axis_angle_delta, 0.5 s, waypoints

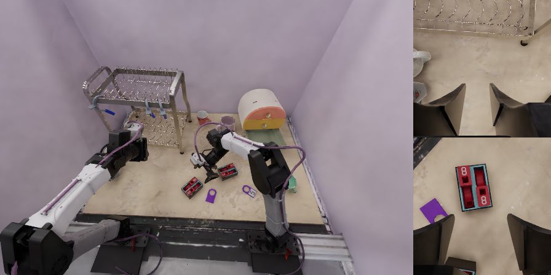R 264 5 80, -46 66 -59, 78 62 8, 86. L 318 277 167, 75 -1 -66, -1 -100 0, 38. Camera -91 -47 801, 63 4 -78, 4 -100 -1

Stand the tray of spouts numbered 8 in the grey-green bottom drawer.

right position: -2.4 1.3 -1.3; rotation: -0.26 0.53 0.81 8.8; gripper: 8.6
left position: 0.0 0.0 0.0; gripper: 3.8
